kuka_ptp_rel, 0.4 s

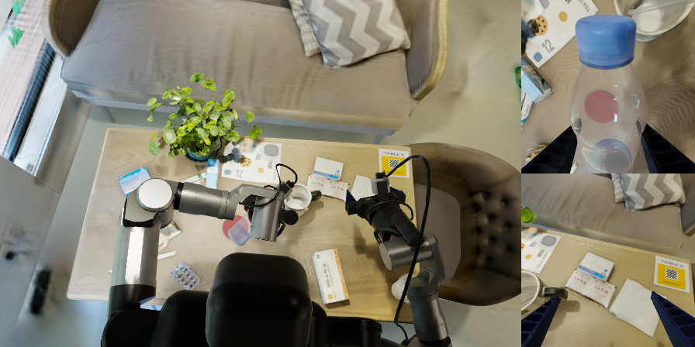R joints 2 -49 -13 -127 -51 60 -86, 436 -319 252, 78 21 -59, 28 -96 2, 103. L joints -91 28 -81 -100 68 85 33, 353 -10 178, 27 4 -96, -61 -76 -21, 63. Camera 56 -25 1334, 35 2 -94, 7 -100 1

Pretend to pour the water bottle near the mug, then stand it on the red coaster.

R: GRIP(103.4)
L: PTP_REL {A1 6.05, A2 9.86, A3 -4.89, A4 -18.60, A5 -21.64, A6 -4.87, A7 -15.69}
L: GRIP(23.4)
